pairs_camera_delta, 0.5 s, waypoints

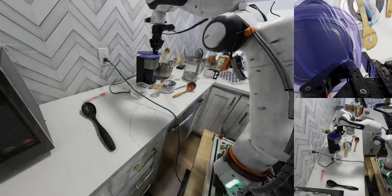R 60 -325 743, -5 86 51, 56 45 -70, 21. Camera 408, 6 -85 -53

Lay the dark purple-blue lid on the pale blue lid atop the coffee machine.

position x=-3 y=+3 z=+16 rotation rx=+1.2 ry=+0.5 rz=+0.5 grip=-21
